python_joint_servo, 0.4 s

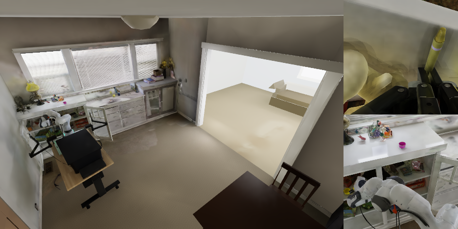R joints 25 72 -8 -74 26 188 -11, 811 229 15, 65 11 -76, -18 98 -1, 6. Camera -2837 270 1842, 61 -60 -51, -70 -71 0
arm.servo_j([0.443, 1.254, -0.141, -1.298, 0.453, 3.276, -0.191])
arm.gripper.move(0.006)

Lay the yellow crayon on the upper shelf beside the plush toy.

arm.servo_j([0.462, 1.296, -0.159, -1.229, 0.463, 3.261, -0.167])
arm.gripper.move(0.000)
